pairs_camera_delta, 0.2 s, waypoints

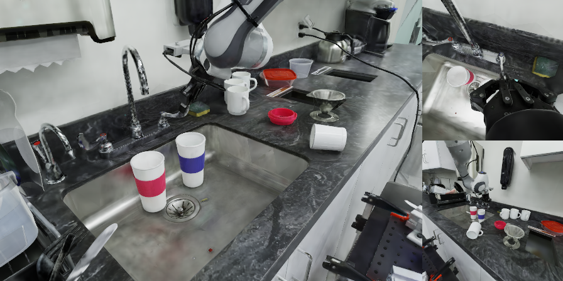R -82 -100 833, -45 68 57, 42 -41 81, 6. Camera 410, -2 -87 -49

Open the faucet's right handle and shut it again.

position x=-2 y=+4 z=-5 rotation rx=-2.8 ry=+2.7 rz=+2.8 grip=-6
